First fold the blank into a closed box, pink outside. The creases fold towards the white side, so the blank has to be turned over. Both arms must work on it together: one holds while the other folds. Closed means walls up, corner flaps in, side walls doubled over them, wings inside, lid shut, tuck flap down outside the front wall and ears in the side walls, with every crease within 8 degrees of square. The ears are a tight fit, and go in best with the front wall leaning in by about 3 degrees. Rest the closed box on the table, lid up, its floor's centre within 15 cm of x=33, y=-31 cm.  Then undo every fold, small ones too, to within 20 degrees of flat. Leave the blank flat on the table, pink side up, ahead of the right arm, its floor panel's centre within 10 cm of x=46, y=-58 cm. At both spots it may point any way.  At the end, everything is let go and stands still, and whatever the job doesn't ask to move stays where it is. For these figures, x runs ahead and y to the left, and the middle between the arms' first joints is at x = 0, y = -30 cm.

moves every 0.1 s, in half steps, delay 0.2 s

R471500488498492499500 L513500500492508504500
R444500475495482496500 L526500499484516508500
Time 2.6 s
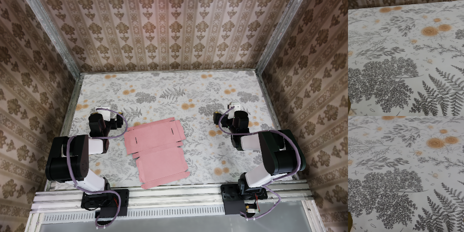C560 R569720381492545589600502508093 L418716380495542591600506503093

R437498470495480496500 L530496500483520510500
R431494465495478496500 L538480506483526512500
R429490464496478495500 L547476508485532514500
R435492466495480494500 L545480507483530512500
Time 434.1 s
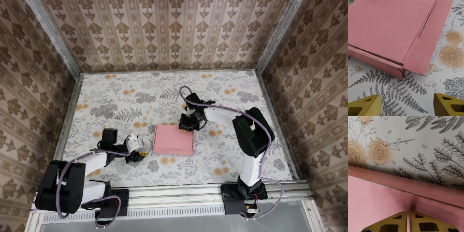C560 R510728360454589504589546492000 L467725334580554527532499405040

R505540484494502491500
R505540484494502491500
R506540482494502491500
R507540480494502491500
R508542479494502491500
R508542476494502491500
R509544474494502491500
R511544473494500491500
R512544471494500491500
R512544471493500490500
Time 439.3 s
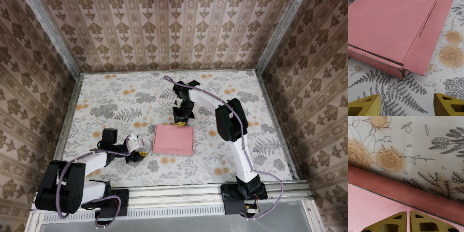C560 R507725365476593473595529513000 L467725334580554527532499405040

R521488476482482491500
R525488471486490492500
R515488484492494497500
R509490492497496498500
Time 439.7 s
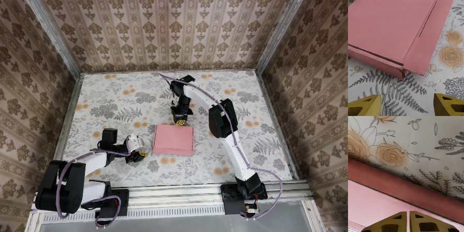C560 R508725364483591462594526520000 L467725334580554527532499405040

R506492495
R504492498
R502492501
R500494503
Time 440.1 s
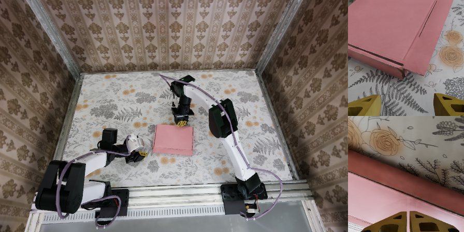C560 R509724363485590460594525521000 L467725334580554527532499405040

R498496503
hold
hold
hold
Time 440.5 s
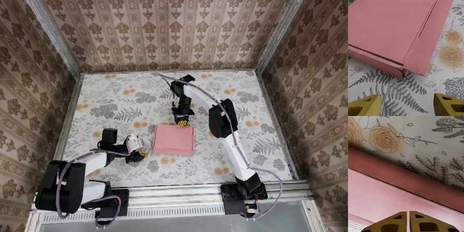C560 R509724363485591460594525522000 L467725334580554527532499405040

R499504502
R499512502
R499518502
R499524502
R499528502
R499530502
R498528503
R498528503
R496522505
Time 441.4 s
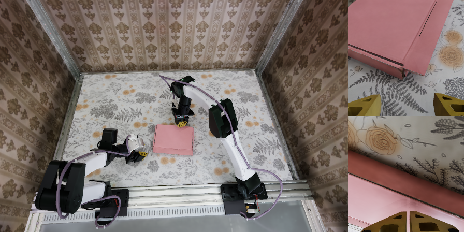C560 R509725363485590460594525521000 L467725334580554527532499405040

R496520505
R499522502
R498526499
R498530496
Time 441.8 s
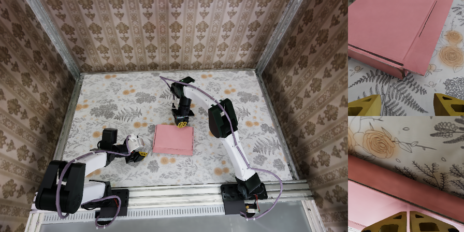C560 R509726363485590460594525521000 L467725334580554527532499405040

R498532493
R499532494
R501530496
R501530496
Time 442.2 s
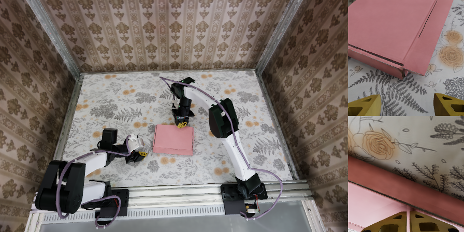C560 R509727363484591461594526522000 L467725334580554527532499405040

R501530496
R501530496
R501530496
R501530496
R501530496
R501530496
R501530496
R502532494
R502532491
R502532487
R504532485
R502532487
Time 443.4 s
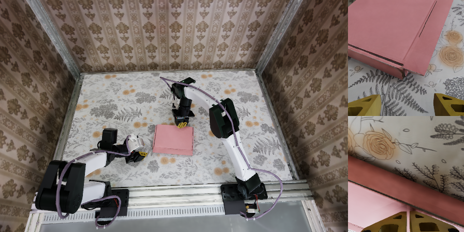C560 R509727363483591462594526522000 L467725334580554527532499405040

R502532487495500496500
R504532485494500495500
R504532485494500495500
R502532487494500495500
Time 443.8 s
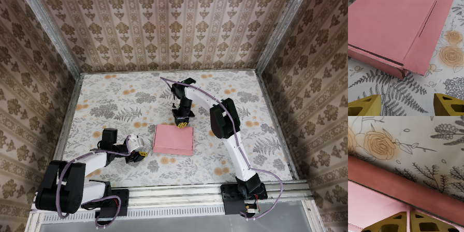C560 R509727363483591463594527522000 L467725334580554527532499405040

R502532487494500495500
R502532487494500495500
R502532487494500495500
R502532487494500495500
R502532487494500495500
R503534482494500495500
R503534480494500495500
R504534478494500495500
R504536475494500495500
R504536475494500495500
R504534475492500494500
R504534475492500494500
R504534475492500494500
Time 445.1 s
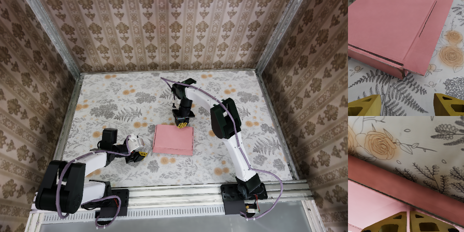C560 R509727363482592464594527523000 L467725334580554527532499405040

R504534475492500494500
R504534475490500493500
R504534475490500493500
R504534475490500493500
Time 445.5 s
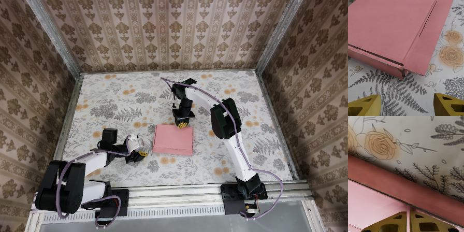C560 R509727363482592464594527523000 L467725334580554527532499405040

R504534475489500494500
R504534475490500493500
R505536474490500493500
R505536471490500493500
R505536466490500493500
R507538465489500494500
R507536465489500494500
R505536466489500492500
R505538466489500492500
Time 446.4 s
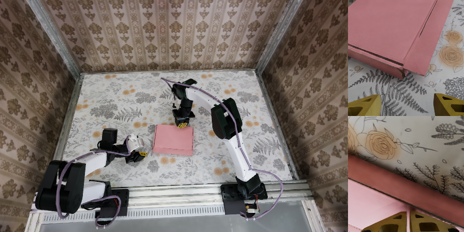C560 R509727362481592465593528523000 L467725334580554527532499405040

R507538468489500492500
R507538468489500492500
R506536469487500490500
R506538469487500490500
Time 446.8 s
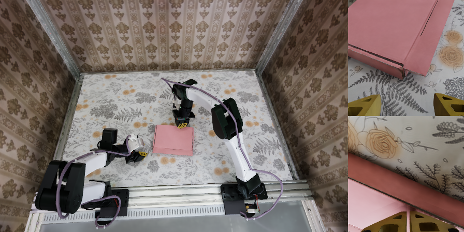C560 R509727362481592465593528523000 L467725334580554527532499405040

R506536469487500490500
R506536469487500490500
R506536469487500490500
R505538466487500490500
R507538465487500490500
R506538462487500490500
R507538460487500490500
R506538462487500490500
R508538463488500489500
R508538463488500489500
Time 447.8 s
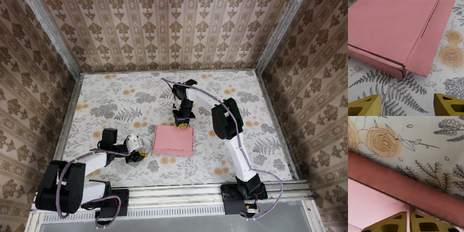C560 R509727362480592465593529523000 L467725334580554527532499405040

R508538463487500490500
R508538463487500490500
R508538463487500490500
R508538463488500489500
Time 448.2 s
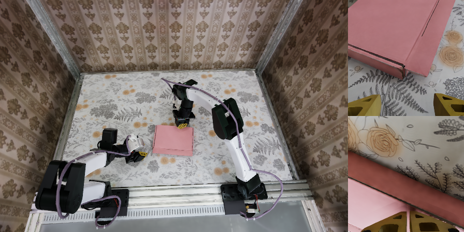C560 R509727362480592466593529523000 L467725334580554527532499405040

R508538463488500489500
R508538463486500489500
R508538463486500489500
R508538463486500489500 L500494490500486500500
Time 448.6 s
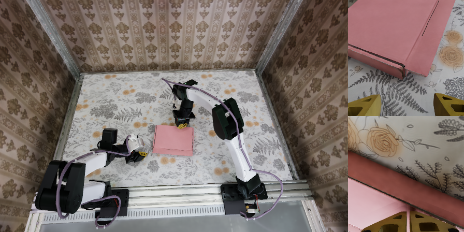C560 R509727362480592466593529523000 L467725334580554527532499405040

R508538463486500489500 L499490482499472502500
R508538463486500489500 L497486475500460503500
R508538463487500488500 L495484476500454503500
R508538463486500489500 L489488484496448502500
R508538463486500489500 L483498482488442503500
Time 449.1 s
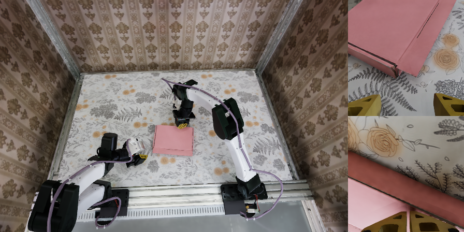C560 R509727362480592466593529523000 L468722329576553538543503410040

R508538463486500489500 L481518488472442507500
R508538463486500489500 L481534496462442511500
R508538463486500489500 L478544506457440517494
R508538463487500488500 L482528514464440518494
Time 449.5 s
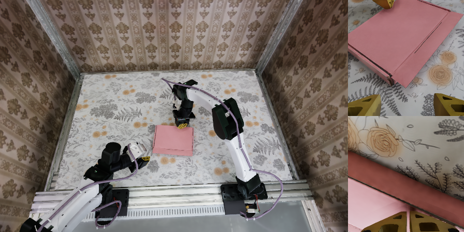C560 R509727362480592466593529523000 L470719325568555549558500419040

R508538463487500488500 L488504523476438515488
R508536463486500489500 L491494528485436514491
R508538463486500489500 L492494527493434512495
R508538463486500489500 L492496527499432514500
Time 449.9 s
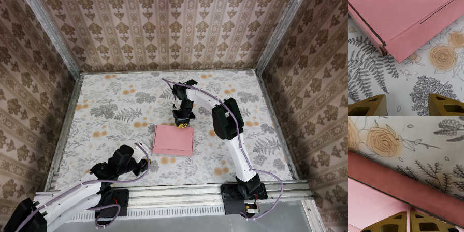C560 R509727362480592466593529523000 L470726323551571548574492433027

R508538463487500488500 L492494527509430512500
R508538463487500488500 L493490530518430509500
R508538463486500489500 L494486531530432503500
R508538463486500489500 L493482532538436499500
